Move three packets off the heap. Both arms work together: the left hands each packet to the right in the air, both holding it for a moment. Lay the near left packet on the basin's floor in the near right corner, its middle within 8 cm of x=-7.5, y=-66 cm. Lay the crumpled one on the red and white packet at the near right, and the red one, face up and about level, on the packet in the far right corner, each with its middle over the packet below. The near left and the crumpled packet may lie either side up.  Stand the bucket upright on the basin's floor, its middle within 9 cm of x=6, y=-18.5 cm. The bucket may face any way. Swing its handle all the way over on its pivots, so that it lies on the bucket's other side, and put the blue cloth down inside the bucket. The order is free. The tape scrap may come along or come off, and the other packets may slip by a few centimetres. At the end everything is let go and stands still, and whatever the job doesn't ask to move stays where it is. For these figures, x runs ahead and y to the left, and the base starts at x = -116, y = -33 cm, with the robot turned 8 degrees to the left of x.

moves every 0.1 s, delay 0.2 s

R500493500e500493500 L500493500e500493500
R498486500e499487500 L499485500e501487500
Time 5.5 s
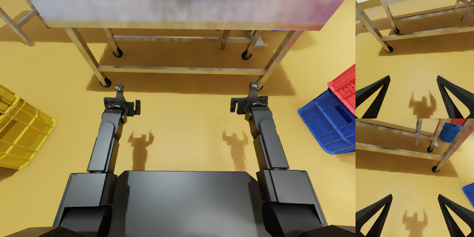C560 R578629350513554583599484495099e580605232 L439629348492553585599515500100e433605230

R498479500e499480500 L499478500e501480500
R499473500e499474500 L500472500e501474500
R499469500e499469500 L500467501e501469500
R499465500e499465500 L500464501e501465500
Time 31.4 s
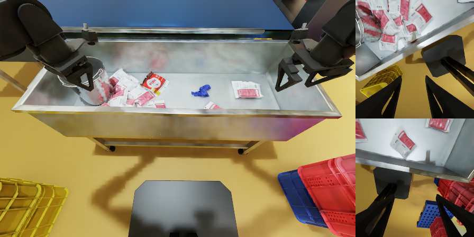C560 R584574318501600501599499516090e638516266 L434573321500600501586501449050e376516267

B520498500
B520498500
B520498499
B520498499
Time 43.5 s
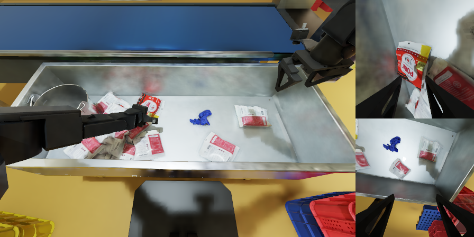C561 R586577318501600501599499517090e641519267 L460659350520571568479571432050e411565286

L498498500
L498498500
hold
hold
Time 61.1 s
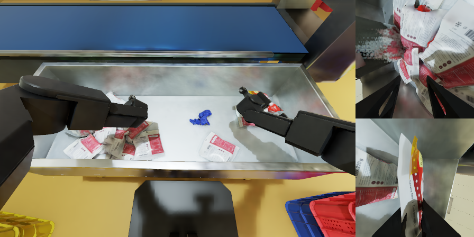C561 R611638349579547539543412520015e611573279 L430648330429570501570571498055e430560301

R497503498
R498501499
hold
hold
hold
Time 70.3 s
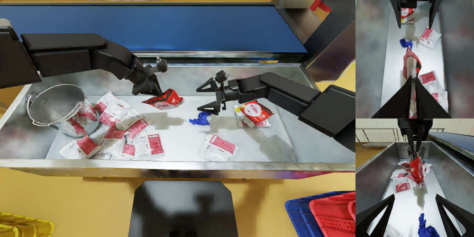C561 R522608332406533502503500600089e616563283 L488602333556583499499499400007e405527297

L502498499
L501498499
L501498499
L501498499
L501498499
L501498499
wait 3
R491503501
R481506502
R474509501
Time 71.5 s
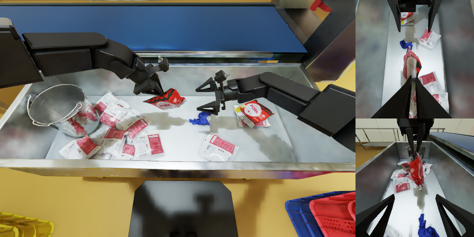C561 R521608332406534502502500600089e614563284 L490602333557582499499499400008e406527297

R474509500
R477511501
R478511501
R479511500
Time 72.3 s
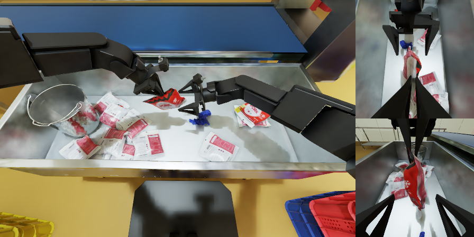C561 R503613335406533502501499600089e602568289 L490602333557582499499499400008e406527297

R495507499
R493506498
R492506497e494508497
R493506498e495507497
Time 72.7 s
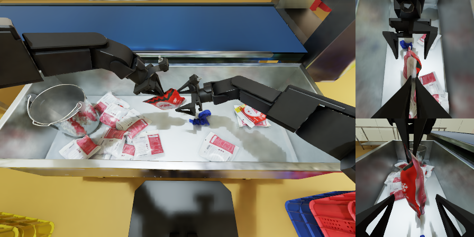C561 R501614335406534502502499600089e600569290 L490602333557582499499499400007e406527297

R493505499
R496502501
hold
hold
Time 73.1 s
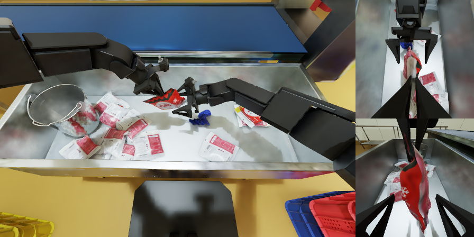C561 R498617334406535501501500600089e597571290 L490602333557582499499499400007e406527297

R501500500500502500460
R500499500500502500460
R500498498499501501460
R501498499500500501460
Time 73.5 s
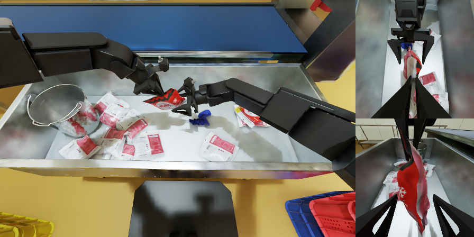C561 R498618335406535502502500600066e597571290 L490602333557582499499499400007e406527297

R501498499500500501460
R501498499500500501465
R501498500500500500469
R500497500500500500469
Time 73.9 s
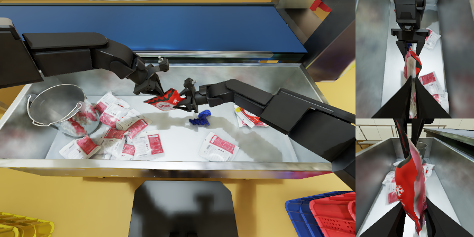C561 R498618335406535503503500600032e597572290 L490602333557582498498499400007e406527297

R500497499500500500470
R499497499
R498497499
R498497499
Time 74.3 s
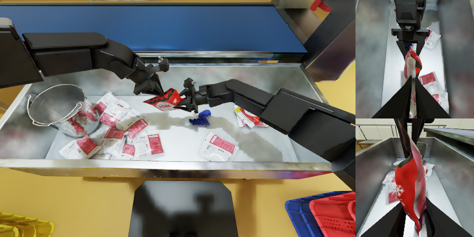C561 R498618335407536503503500600031e597572290 L490602333557582499498499400007e406527297

R499497499
R499497499
R499497499
R499497500
R499497500
R500497500
R500498500
R499498500
R500498500
hold
L500500500500500500540
L500500500500500500540
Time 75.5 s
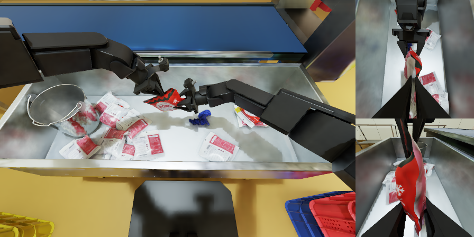C561 R498618335407536503503500600030e597572290 L490601333557582499498500400007e406527297

L500500500500500501536
R502502503 L499500499500500501515
R503503504
R503503503
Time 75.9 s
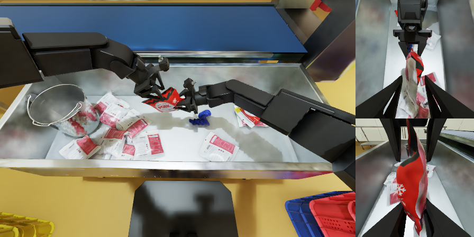C561 R497617334406534502502500600029e597572290 L490601333557582499498500400048e406527297

R503503503
R502502502
R503500502 L491487500
R505498501 L482474500
R504498501 L482474502
R511495501 L481486503500491502500
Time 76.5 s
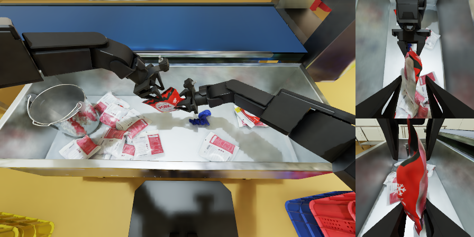C561 R498618334406535502502500600029e597572289 L488599332557582497497498400050e404526296

R519493501 L485499497496485504500
R524491500499502499490 L484502490495485505500
R522489498497502499490 L483504489494484505500
R518489493496501499490 L484503488494484504500
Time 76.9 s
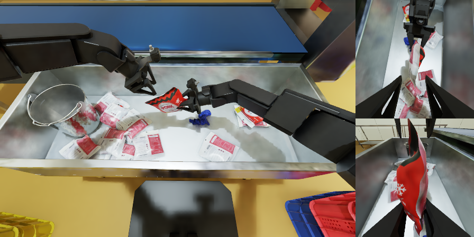C561 R502618334407536502503502600029e600571289 L483595334553584505513497401050e400523292

R517492491495502498490 L484504489494484505500
R517494490494503497490 L484505488494484505500e487506486
R516496488492503497490 L485506488494484504500e488507486
R515496486491503497490 L486505488494483503500
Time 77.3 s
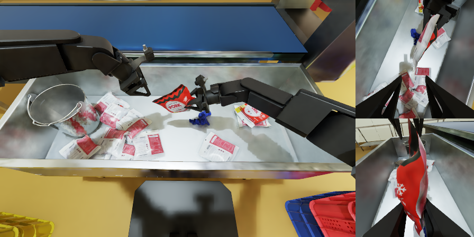C561 R510615332409540503508510599028e607569285 L475597333542590512541493409050e395523287

R514497485492503496490 L485502491495483504500
R515499483491502495490 L486502489495484504500
R514499482490502495490 L485504489494484504500
R514500483491502495490 L486504489494484504500
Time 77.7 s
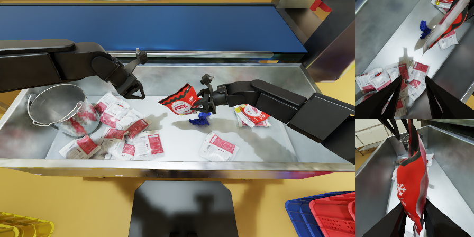C561 R516614329411546503515523596028e613567282 L468599331533593516565490424050e392524284

R514500482491502496490 L486504490494483504500
R515500482490502496490 L486503490494483504500
R515500481490502495490 L485503490495484504500
R515500482491502495490e514496487 L486503491495484504500e497508495
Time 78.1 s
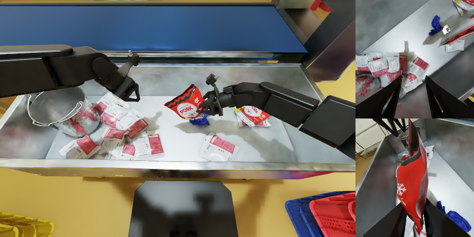C561 R521614325414551502521533592028e618565279 L463600329524596516581490442050e391525283

R514499481491502496490e513497487 L485504490494483504500e497509496
R513499482490503497490 L487505491494483504500
R514495486491503496490 L486503492494483504500
R515495486491503495490 L488503493495484504500
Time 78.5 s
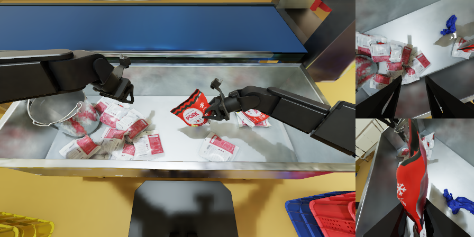C561 R527616319418557498529545585028e622564275 L456602326512598514594493465050e390527282

R514497484491502496490 L489504492495484504500
R514497483491502496490 L490505492494484504500
R515500483490502495490 L491504493494484504500
R515500482490502495490 L489504494495483504500
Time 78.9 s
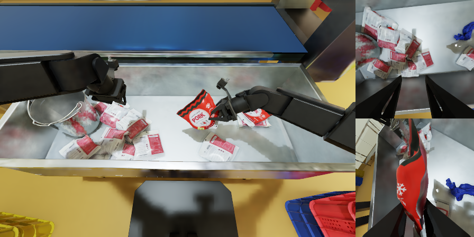C561 R533615316421561495537553576028e627561272 L449604324502600509600499492050e391528282

R515501482490503495490 L489505495495483504500
R516502482490502496490 L487505495494483504500
R516503482491502496490 L486505496494483504500
R517506483490503495490 L485507497495483505500
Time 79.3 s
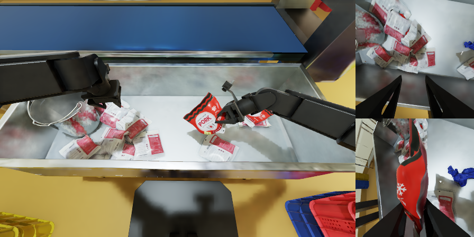C561 R539615311425565490545561565028e631558269 L443605321493600500598507519050e392530284

R517505481489502495490 L485509496495484506500
R518507482490502495490 L485514495496490506500
R518508482490503495490 L483517495496495507500
R519509481489503495490 L478524492496501509500
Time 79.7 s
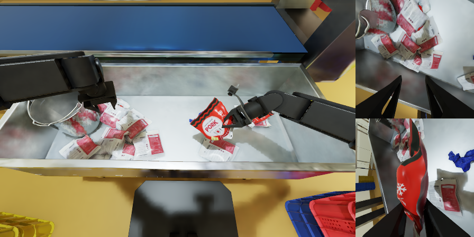C561 R545617308428568485552566555028e633555266 L438607319487599493592514537050e393532285

R519509481489503495490 L476530492497506511500
R518510483490503495490e506499489 L476533490497509511500
R517510484491502496490e505500490 L477534489497512511500
R511507488494502498490 L483524491497509508500
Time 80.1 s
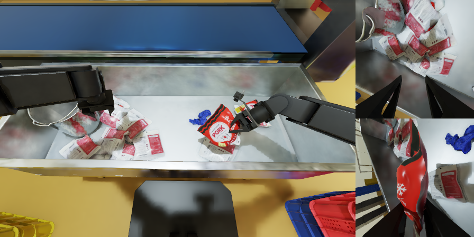C561 R553621302433571478560569541028e636554263 L429617317474596491591528531050e395534286

R512506495495502497490 L483524491497508508500
R514509494494503497490 L481528495498512510500e506515502
R512509494495502497490 L484526491497509509500e506515501
R513513493495502497490 L483528486496506508500
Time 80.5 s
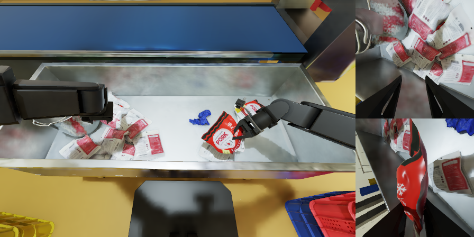C561 R555624298434571474562570535028e637554261 L423625316462593496591538518050e396536287

R511515493495502498490 L480528493498509509500
R510514493496501498490 L484522495498506508500
R506515493497500498490 L484522493498503507500
R503515494 L485520499500503507500
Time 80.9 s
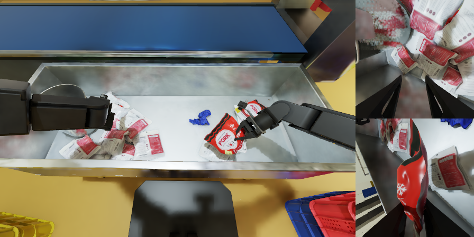C561 R559627298435571474564570531028e637555261 L417635313452588498588548505050e399542288

R502515494 L484522496498502507500
R501512494 L490515496498501505500
R497510495 L491510500500500504500e502512496
R496509496 L491510501500500503500e501512495
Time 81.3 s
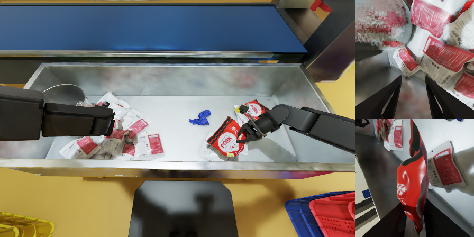C561 R562631297436572473566570529028e636556260 L412643312446584498584554501050e402547289

R495509495 L491513495499498502500
R496509495 L492509499500499503500
R497508495 L495508500
R497508495 L496508500500500503500
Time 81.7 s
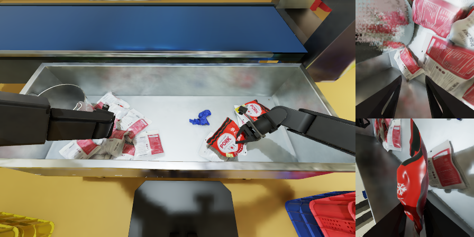C561 R561634297436572473566570529028e636557261 L409647312442581499581558501050e402551288

R496508494 L494508498499499503500
R496508494 L495508499
R496506494 L495505499
R496504495 L496503498
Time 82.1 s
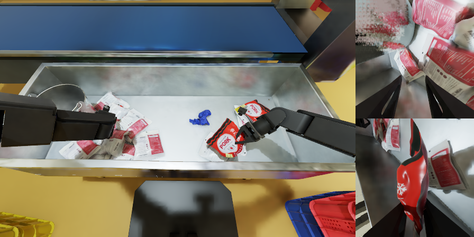C561 R562636297436572473566570529028e635558261 L408649312440580499580560501050e404552288

R496503495 L498501498
R496503495 L498501499
R497502496
R499501498
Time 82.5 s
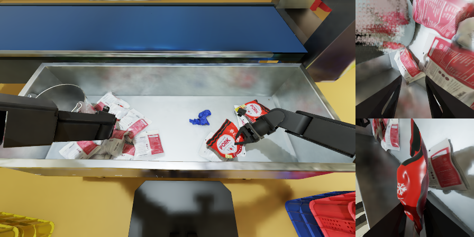C561 R561637297436572473565570529028e635559261 L407650312439580498580561501050e404553288

hold
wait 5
R498510500499497500490 L495507498501504503500
R497521500499493500490 L490515497501508504500
R496528501499492499490 L487521493500510505500
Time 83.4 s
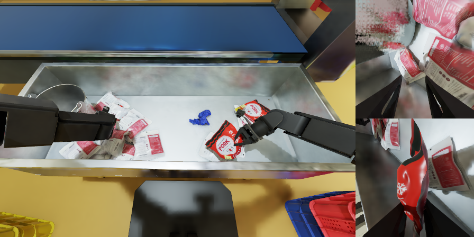C561 R560638296436571471564570531028e633561263 L407651313439579500579561501050e405555288

R499527502499493499490 L484520493500509506500
R502523503499497499490 L484517496500507506500
R504520504499500499490 L486515498500506505500
R508516505496500504490 L485510500500504503500e496510489
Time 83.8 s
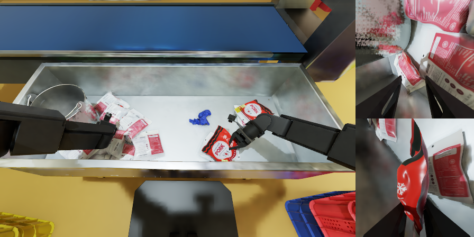C561 R558648295440571463560571537028e627567267 L402659310435575508575566491050e406560286

R509515505493501508490 L484506499e492507487
R512518508492503508490 L482503497
R514517507493503508490 L475498499
R512514506495504502490 L475496501501498501500
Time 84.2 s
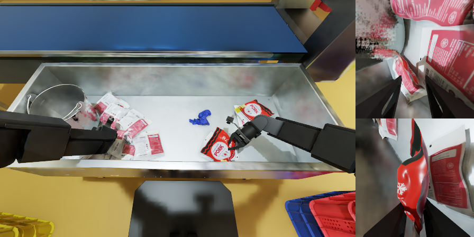C561 R559653296433560456549580534028e621572269 L400664310434574512573567486050e406564283

R511510504497505498490 L477497499
R508501500499503497533 L477497498
R506497499499503497533 L476497498
R503492497500501499528 L474496498501498502500
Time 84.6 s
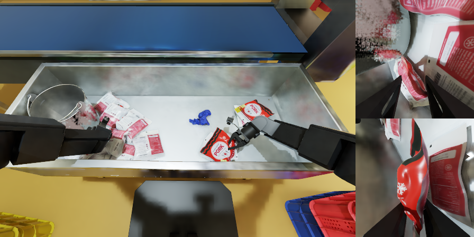C561 R559655297430555455546584530029e616575271 L395664311435575512573566486050e404563281

R501487496501500500509e512487500 L473496497501498503500
R510491502e508487503 L471496495500497503500
R520494506 L470496494499497502500
R525496516 L474494494500497503500
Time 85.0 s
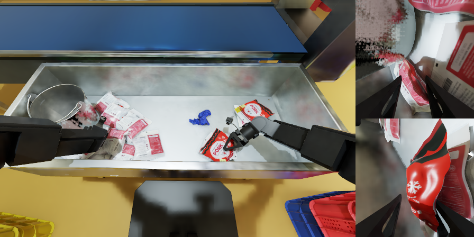C561 R558654296429555456547583529059e617574271 L391665312435575513574566486050e402563280

R527498518500503498500 L478494494500497503500
R518498513500503498500 L492490493
R509498509501503498500 L500484492
R503497505 L512481489499494500500
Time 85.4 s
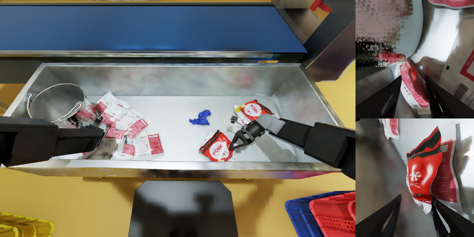C561 R565654298430555454548583528059e618573272 L387664312435574513573567488050e401562280

R503496505e500492507 L521482486499490497500
R503496504e500492508 L524485488500490495500e494494497
R506496504 L522486492500491495500
R504497502 L517487495501492497500
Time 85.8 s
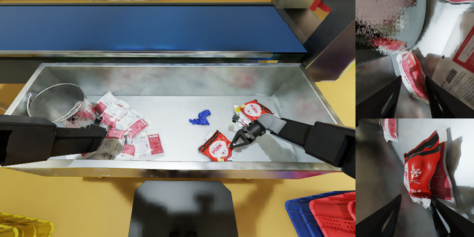C561 R566654300430556456549583528059e617572273 L393659307434575503575566496050e400560280

R502498501 L509491498501496498500
R502498500 L510493500500497497500
R502498501 L510492499500496498500
R503498501 L511492500501497498500
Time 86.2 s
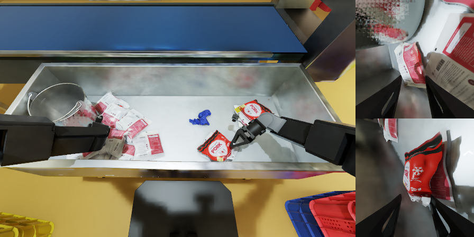C561 R565654300430556456549583529059e617571274 L397657304436577498577564502050e400560280

R502498501 L511492502501497497500
R502499500 L511492502501497497500
L510491503502497498500
L511491503501497498500
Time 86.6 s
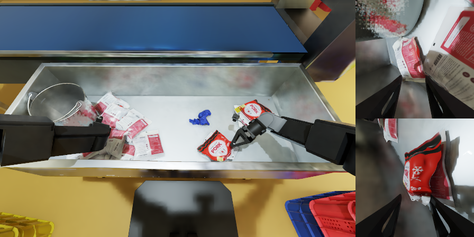C561 R566653300430556456549582528059e617571274 L399656303437577494577563506050e400560280

L510493504
L508494507
L506494506
L504494506
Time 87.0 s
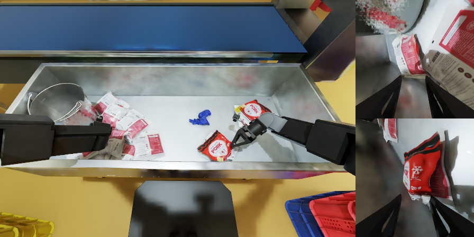C561 R566653300430557456549582528059e618571274 L401655302438578492577563508050e400560280

L504494506
L504494506
L503496504
L501497502
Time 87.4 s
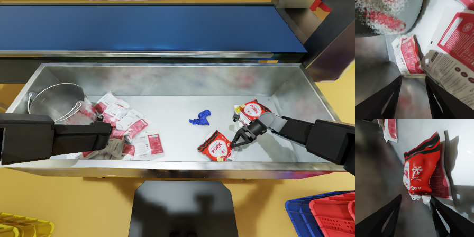C561 R566653300430557456549582528059e618571274 L402654302438578492578562508050e400559280

hold
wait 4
Le505491510
Le512483521
L499497505501503502500e517480528
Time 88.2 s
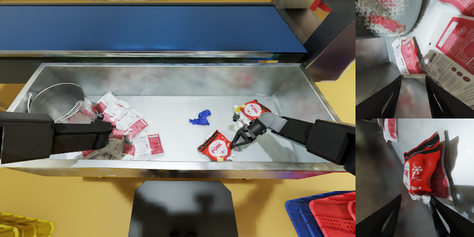C561 R566653300430557456549582528059e618571274 L403654302440580490579561511050e401558283

L503499502e521480529
L499497502500503502500e519482525
L492493507502503504500
L492493508503502503500
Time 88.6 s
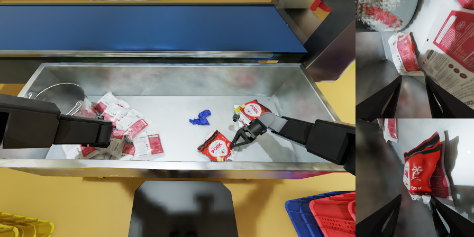C561 R566653300430557456549582528059e618571274 L404655301441580490580560510050e405553289

L495496504502501502500
L496496503
L500498503
hold
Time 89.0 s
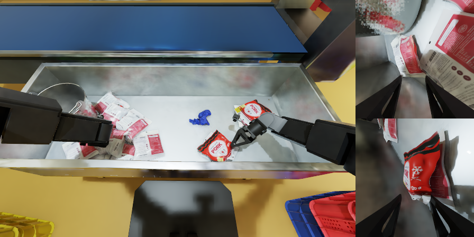C561 R566653300430557456549582528059e618571274 L403654303439579492578561509050e407552291

L499500498
L499499499
L499498500
hold
